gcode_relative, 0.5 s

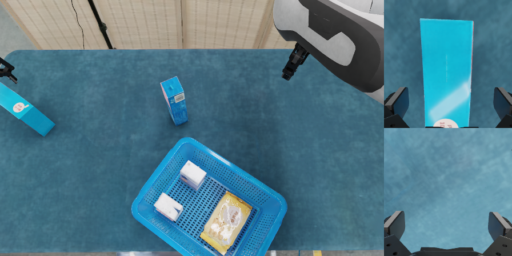R 603 -287 276, 0 0 -100, 81 -59 0, 85. L 594 525 163, 0 -1 -100, 83 -56 1, 85. Camera 199 -22 824, 39 -1 -92, -1 -100 0

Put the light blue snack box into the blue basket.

T2 G91 G1 X0.6 Y1.1 Z-24.8 A0.1 B0.2 C-0.6 S48.6
